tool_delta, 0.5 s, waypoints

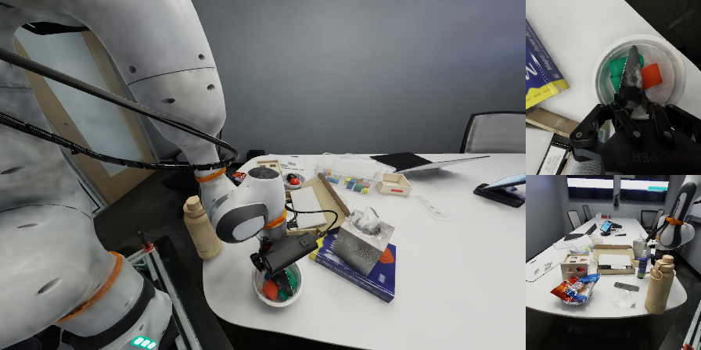R 17 519 272, 7 100 -7, -89 3 -46, 47. Camera 570, -2 53 85, 100 4 0

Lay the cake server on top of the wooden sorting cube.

R491482360500500504461
